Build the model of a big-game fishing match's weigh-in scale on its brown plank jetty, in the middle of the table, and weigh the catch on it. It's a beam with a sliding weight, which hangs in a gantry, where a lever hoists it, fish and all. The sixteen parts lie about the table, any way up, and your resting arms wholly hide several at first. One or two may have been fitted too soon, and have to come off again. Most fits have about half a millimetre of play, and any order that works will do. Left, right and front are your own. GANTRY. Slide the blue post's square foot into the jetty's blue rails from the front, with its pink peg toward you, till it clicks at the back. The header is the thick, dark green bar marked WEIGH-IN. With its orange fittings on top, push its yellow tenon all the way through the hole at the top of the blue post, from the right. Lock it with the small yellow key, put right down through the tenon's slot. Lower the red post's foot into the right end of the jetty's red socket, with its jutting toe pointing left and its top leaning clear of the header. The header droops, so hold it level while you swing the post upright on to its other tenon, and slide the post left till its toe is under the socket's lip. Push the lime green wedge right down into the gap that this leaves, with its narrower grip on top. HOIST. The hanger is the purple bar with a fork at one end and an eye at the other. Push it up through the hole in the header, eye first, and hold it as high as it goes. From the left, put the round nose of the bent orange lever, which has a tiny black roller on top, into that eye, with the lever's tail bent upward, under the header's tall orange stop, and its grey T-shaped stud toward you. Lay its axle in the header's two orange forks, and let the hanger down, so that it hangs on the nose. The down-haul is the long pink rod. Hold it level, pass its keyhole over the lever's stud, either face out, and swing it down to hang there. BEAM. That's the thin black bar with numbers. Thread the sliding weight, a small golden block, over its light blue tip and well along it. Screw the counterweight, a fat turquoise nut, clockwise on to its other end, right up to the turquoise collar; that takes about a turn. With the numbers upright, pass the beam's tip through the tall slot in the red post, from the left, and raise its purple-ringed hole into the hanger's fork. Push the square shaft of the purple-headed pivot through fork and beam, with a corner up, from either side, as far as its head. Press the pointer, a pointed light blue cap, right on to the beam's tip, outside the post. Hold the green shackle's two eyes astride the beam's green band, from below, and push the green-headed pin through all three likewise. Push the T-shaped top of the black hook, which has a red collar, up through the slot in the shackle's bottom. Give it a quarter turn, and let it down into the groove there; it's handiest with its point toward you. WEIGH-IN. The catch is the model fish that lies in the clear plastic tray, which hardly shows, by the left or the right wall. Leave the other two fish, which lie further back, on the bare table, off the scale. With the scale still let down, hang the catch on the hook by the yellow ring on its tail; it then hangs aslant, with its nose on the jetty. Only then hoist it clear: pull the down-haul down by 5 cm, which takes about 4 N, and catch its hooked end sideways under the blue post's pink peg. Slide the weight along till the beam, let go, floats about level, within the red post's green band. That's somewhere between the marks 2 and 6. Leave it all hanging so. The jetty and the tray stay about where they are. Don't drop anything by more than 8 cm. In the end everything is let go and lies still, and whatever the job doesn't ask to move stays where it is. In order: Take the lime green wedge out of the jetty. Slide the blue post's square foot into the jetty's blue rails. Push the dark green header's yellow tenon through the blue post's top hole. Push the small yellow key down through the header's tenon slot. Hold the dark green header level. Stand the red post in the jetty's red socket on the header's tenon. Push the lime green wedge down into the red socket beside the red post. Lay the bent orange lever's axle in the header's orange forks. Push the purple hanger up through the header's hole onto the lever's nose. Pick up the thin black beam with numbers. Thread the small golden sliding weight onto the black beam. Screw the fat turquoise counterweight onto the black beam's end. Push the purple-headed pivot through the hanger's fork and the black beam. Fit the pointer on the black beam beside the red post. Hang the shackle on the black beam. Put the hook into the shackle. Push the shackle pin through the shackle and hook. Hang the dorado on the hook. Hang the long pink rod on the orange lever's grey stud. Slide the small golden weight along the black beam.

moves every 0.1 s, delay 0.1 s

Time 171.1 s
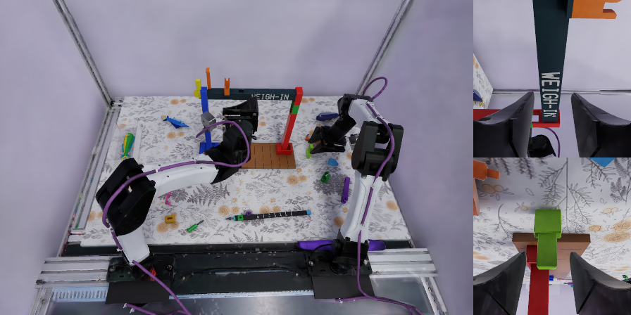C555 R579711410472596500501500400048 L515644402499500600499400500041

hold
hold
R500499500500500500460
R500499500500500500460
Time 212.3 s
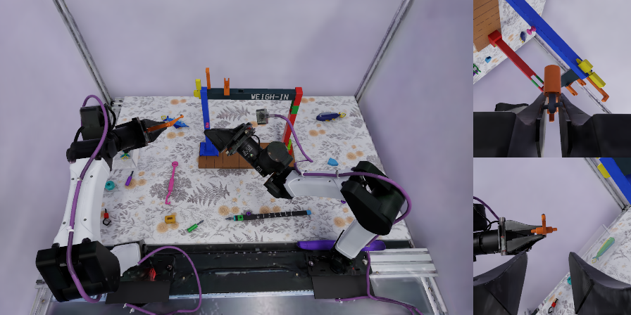C555 R486645377427471562528571565046 L449649382541554574472430566012

R530550496478500483500
R533550495477500483500
R534552495476500483500
R532554494477500483500
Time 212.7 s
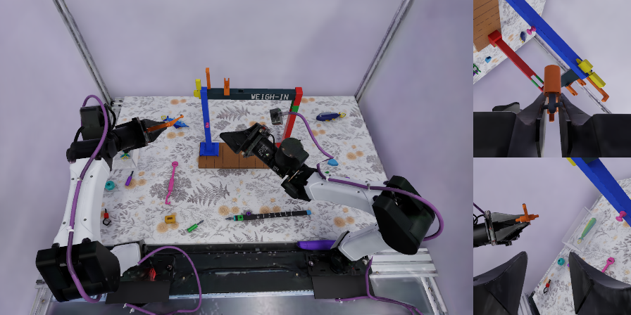C555 R498649377427488567537575554046 L449649382541554574472430566012

R534555493476501483500
R535556491475500482500
R533555491475500483500
R536555490475500483500
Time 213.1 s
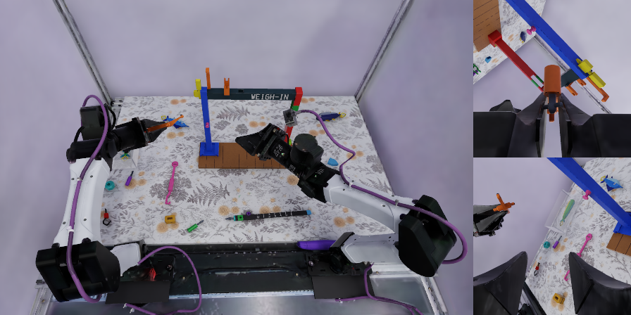C555 R510655376428506570547577542046 L449649382541554574472430566012

R537555489474500483500
R534552489475500484500
R536548488476500484500
R536542487477499484500
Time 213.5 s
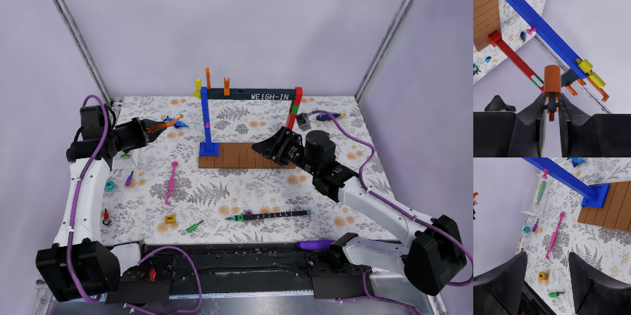C555 R521665375433528569558577525046 L449649382541554574472430566012

R534535489479499486500
R536531488480499486500
R536532486479498486500
R534531486480498487500
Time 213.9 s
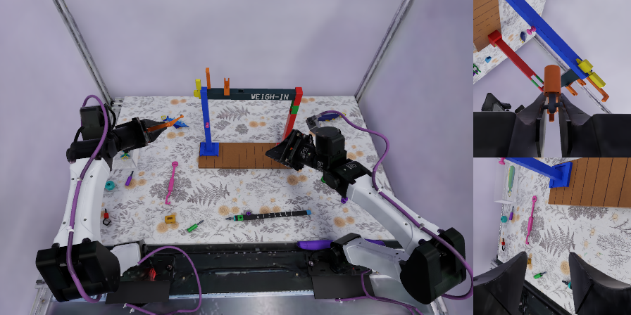C555 R534671374440546565568573511046 L449649382541554574472430566012

R535531485479498487500
R536532484478497487500
R534531485479497488500
R536532485478498488500
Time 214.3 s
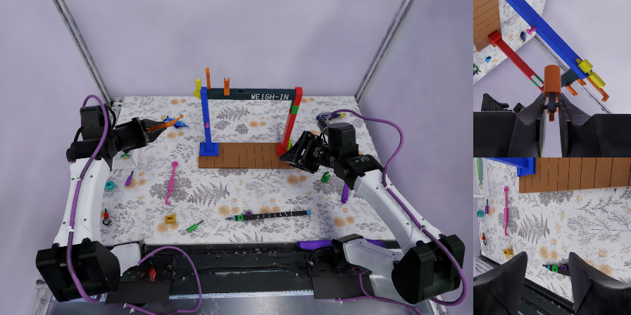C555 R546676373448561560576565499046 L449649382541554574472430566012

R536533482477497488500
R534530483478497489500
R536529483478498489500
R537529482477497489500
